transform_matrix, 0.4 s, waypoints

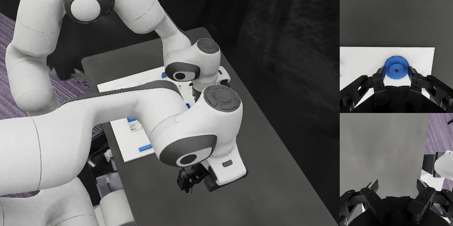R 326 -255 307, -3 -2 -100, -100 -2 3, 85. L 528 125 38, 0 0 -100, -4 -100 0, 50. Camera 86 -585 1140, 24 54 -80, 91 -41 0
right matrix: 0.018 -0.999 -0.030 0.326 -1.000 -0.018 -0.015 -0.255 0.015 0.030 -0.999 0.307; gripper: 0.085
left matrix: 0.999 -0.044 0.000 0.528 -0.044 -0.999 -0.001 0.125 0.000 0.001 -1.000 0.038; gripper: 0.050

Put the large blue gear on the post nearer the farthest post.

left matrix: 0.999 -0.043 0.003 0.529 -0.043 -0.999 -0.002 0.125 0.003 0.002 -1.000 0.039; gripper: 0.046
